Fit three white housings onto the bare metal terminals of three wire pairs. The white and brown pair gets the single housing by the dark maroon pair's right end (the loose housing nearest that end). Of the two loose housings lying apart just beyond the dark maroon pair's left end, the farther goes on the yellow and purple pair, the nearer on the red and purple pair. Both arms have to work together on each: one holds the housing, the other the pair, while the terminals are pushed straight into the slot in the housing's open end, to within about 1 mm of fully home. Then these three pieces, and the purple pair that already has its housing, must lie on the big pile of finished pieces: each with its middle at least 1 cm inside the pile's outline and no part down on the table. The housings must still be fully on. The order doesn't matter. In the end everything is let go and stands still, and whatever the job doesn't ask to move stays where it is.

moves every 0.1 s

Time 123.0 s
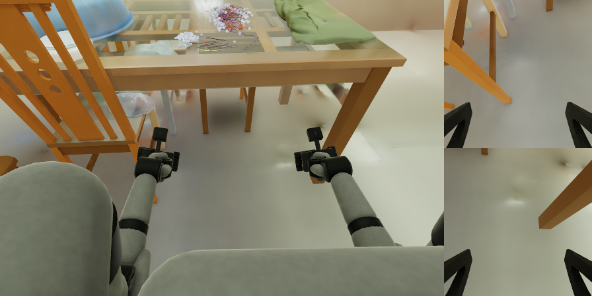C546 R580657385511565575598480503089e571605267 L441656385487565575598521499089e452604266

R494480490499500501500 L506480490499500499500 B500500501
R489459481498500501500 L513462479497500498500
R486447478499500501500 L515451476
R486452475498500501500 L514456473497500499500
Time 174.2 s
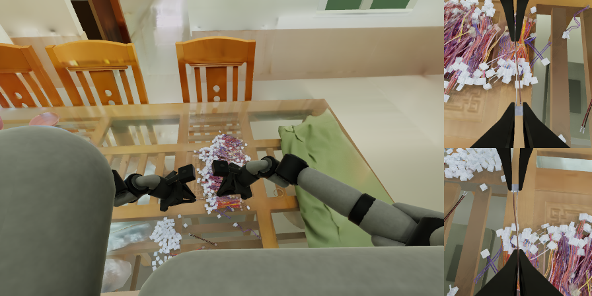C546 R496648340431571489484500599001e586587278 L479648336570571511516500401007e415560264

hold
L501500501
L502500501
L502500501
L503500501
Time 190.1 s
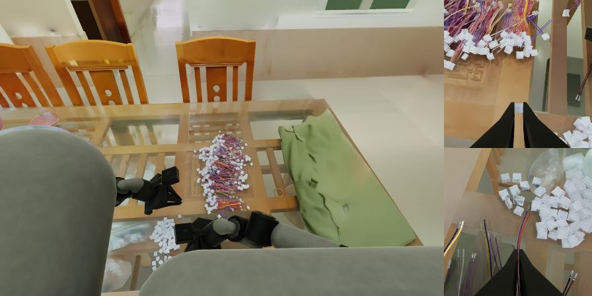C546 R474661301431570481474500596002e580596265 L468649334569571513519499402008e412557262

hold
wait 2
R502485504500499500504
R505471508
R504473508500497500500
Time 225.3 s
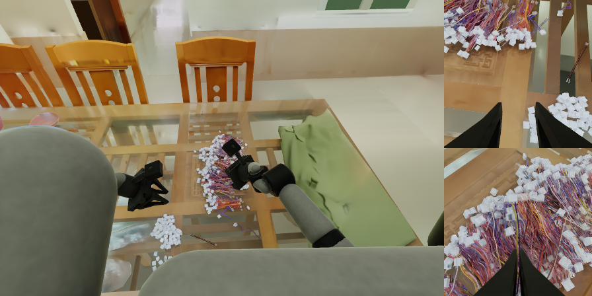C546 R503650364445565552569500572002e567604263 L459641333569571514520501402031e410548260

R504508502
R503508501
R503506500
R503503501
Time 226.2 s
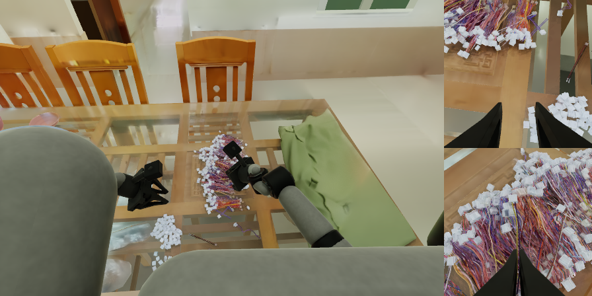C546 R504652365446565553570500572002e566604263 L459641333569571514520501402031e410548260

hold
hold
hold
R501500500500501500515
R501500500500501500515
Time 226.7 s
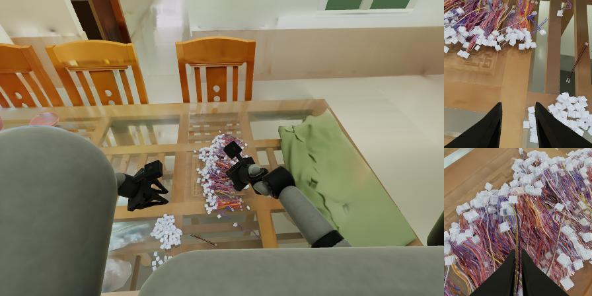C546 R504653365446566553570500571010e566604262 L459641333569571514520501402031e410548260

R500500500500500500510
R499498501
R499498500
hold
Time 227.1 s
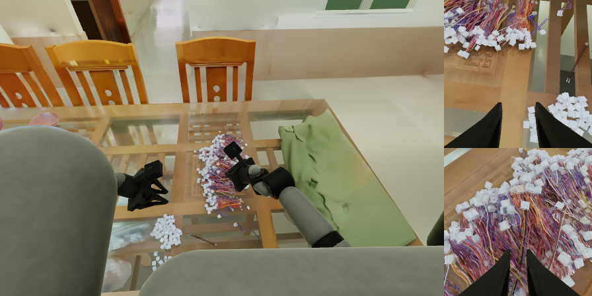C546 R504653365446566553570500571015e567604262 L459641333569571514520501402031e410548260

hold
hold
R504485494
R508470488
R513474478499501499500
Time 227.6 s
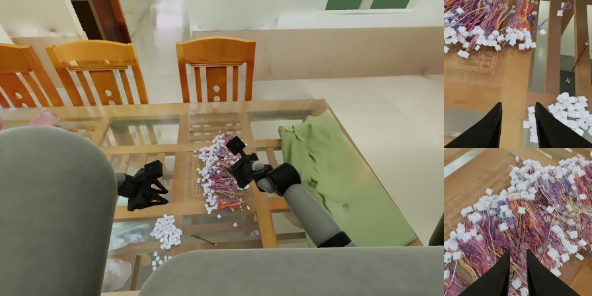C546 R506646364447565554571499570015e569604261 L459641333569571514520501402031e410548260

R514489467497501499500
R514501463496501499500
R514505463496502499500
R514501464497502499500
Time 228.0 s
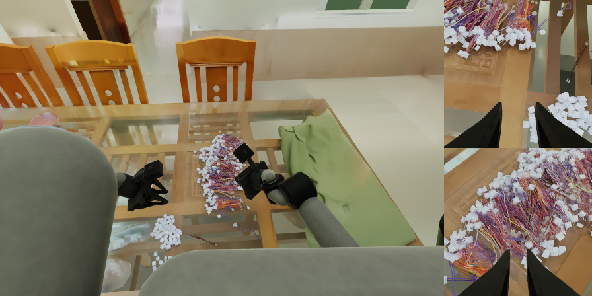C546 R512642350449567554572499569015e575605249 L459641333569571514520501402031e410548260

R514501465497502499500
R515506465497502498500
R514507463498502499500
R513508464498502499500
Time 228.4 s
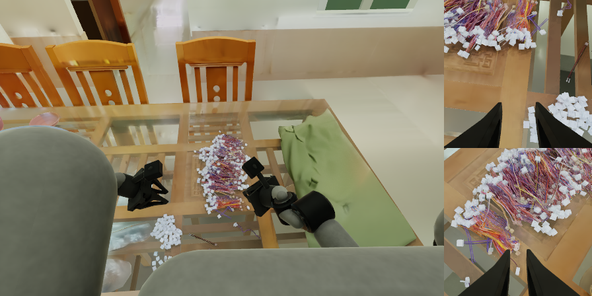C546 R518644337453570554575499566015e580604237 L459641333569571514520501402031e410548260

R512510464498502499500e517490471
R511510464499502500500e518488472
R511510466
R510512464498501500500
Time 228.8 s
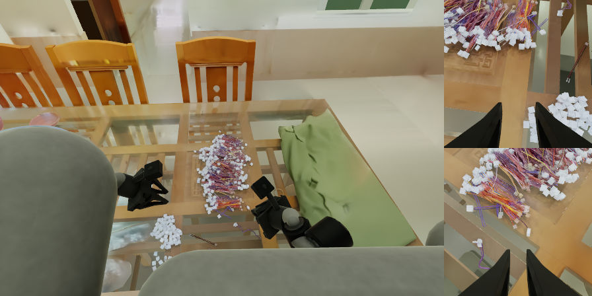C546 R524647325455570555577499564015e586600227 L459641333569571514520501402031e410548260

R508511467
R507510471499501501500
R506508477
R503509487499501500500e515489503
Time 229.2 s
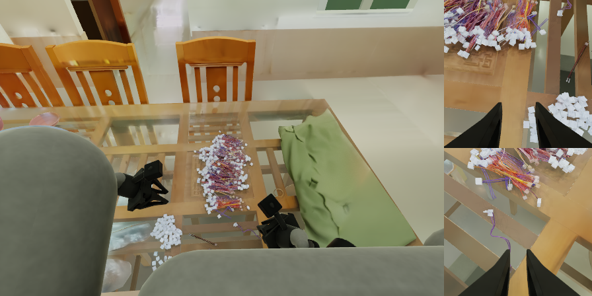C546 R527651316456570556578499562015e594594223 L459641333569571514520501402031e410548260

R499512492e508495506
R498512496
R499509497
R498507497
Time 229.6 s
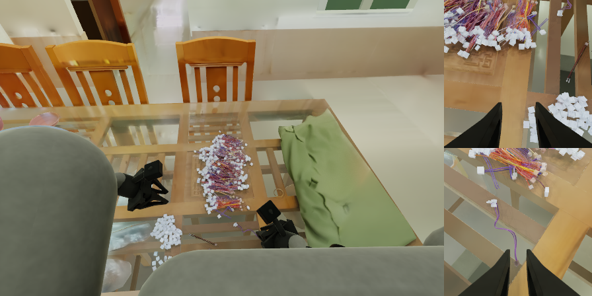C546 R526655314456571555578500562015e596593224 L459641333569571514520501402031e410548260

R499507498
R499507498
R498506499e502499505
R498505499e503498506
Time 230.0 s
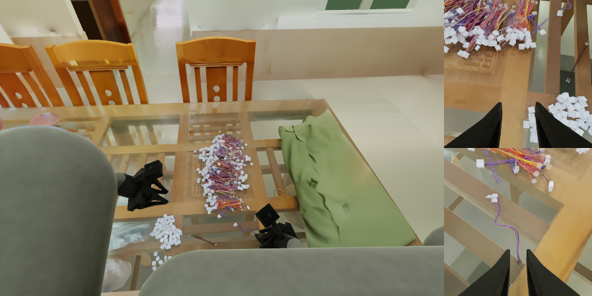C546 R526658313456571555578500562015e595593224 L459641333569571514520501402031e410548260

hold
hold
R500500498
R500500498
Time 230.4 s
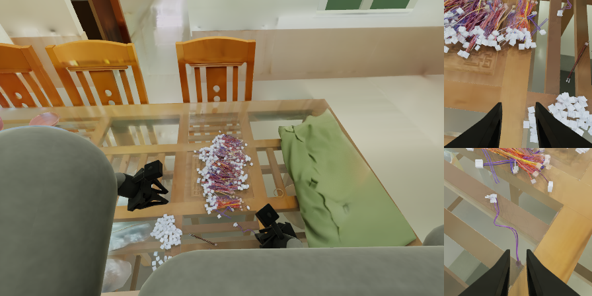C546 R526658313456571556578500562015e596593225 L459641333569571514520501402031e410548260

hold
hold
hold
R497501502
R495503504500498500500
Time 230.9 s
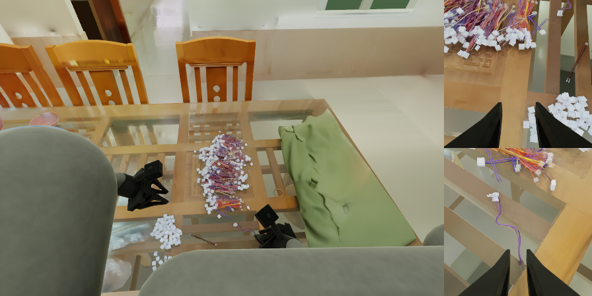C546 R525659313456571555578501563015e596593226 L459641333569571514520501402031e410548260

R496503506501497499500
R496502507501497499500
R495502506
R497504504
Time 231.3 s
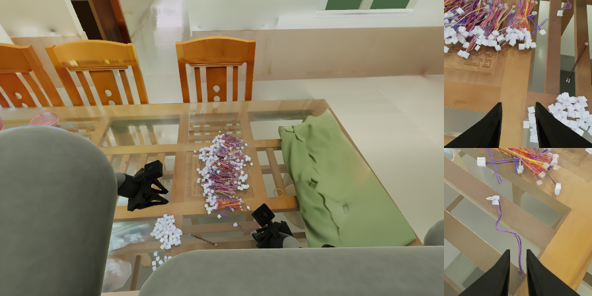C546 R524661315455571554576500564015e595594228 L459641333569571514520501402031e410548260

R499505502
R499502501
Re501499503
hold
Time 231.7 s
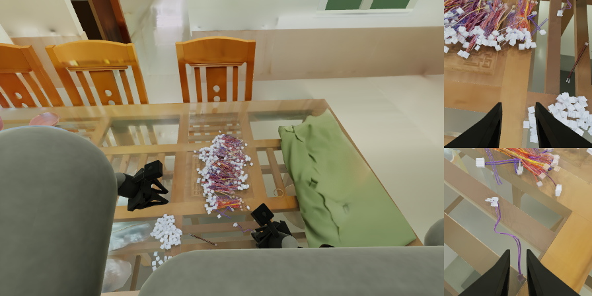C546 R523661315454571554576500565015e595595228 L459641333569571514520501402031e410548260

hold
hold
hold
R502502500
R503503500
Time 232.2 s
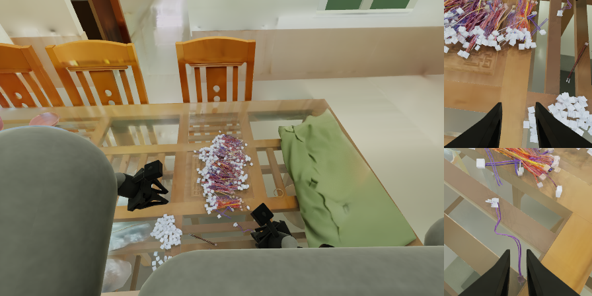C546 R523661315454570554576500565015e595595229 L459641333569571514520501402031e410548260

R502503499
R501503498
R502503498
R502503498
R502503498
R502503499
R502503499
R502503498
R502502498
R502501498
R502501499499499500494
R501501499500499500494
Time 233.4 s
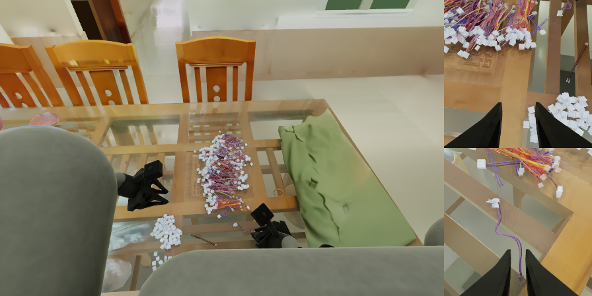C546 R523661315453570554576500565012e595594229 L459641333569571514520501402031e410548260

R502501499500500499492
R502501499500500499494
R502501500500500499495
hold
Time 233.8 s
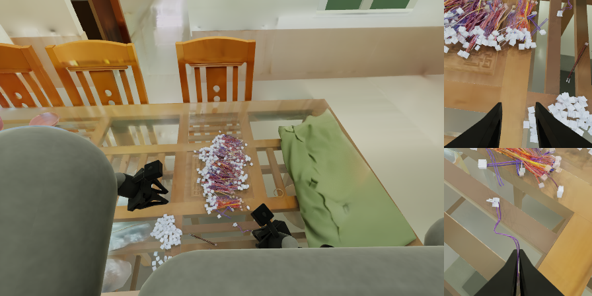C546 R523661315453570554576500565002e595594229 L459641333569571514520501402031e410548260

hold
hold
R501500500500500499504
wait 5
R499484499
R498467499
R491459514
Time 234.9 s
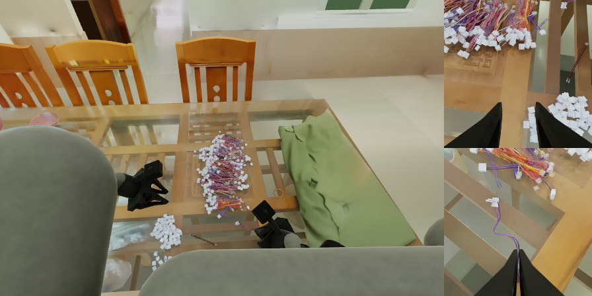C546 R524655315456572553576498565002e596593230 L459641333569571514520501402031e410548260

R484461528501499503500
R483474538501498503500
R479482540502498504500
R482491536501498503500
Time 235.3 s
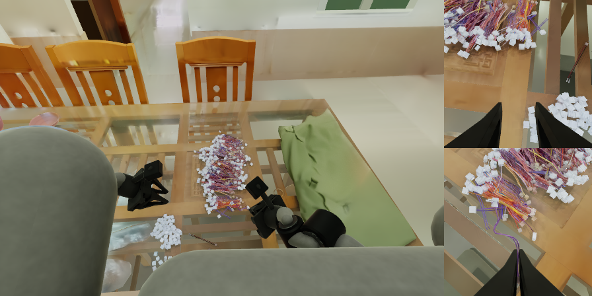C546 R520649328455572553575498566002e593597240 L459641333569571514520501402031e410548260

R482492534501498503500e488506533
R482490537501498502500
R483489536501499502500
R481488535501498503500
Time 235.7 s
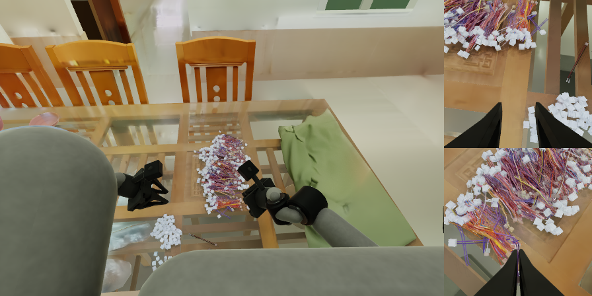C546 R516648342455572552574498567002e587598252 L459641333569571514520501402031e410548260

R479490535501498503500
R481490534501498503500
R481488535502498503500
R481490536502497502500
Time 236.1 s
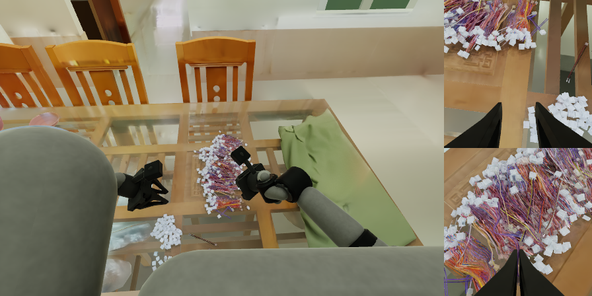C546 R511648354454573551573499568002e581599263 L459641333569571514520501402031e410548260

R480490534502497502500
R480490530502498503500
R482493525502498503500
R484496520501498502500
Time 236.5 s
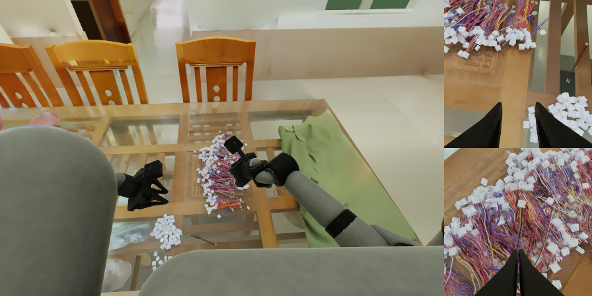C546 R507649365453573550572499569002e575597272 L459641333569571514520501402031e410548260

R487496517502498502500
R487493514502498503500
R490497507501498502500
R491499503
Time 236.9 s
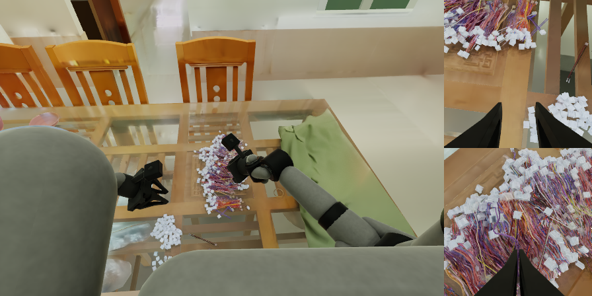C546 R505650368452573549571499570002e572596275 L459641333569571514520501402031e410548260

R492500502502499502500
R492500501502499503500
R492501501501499503500
R492503499
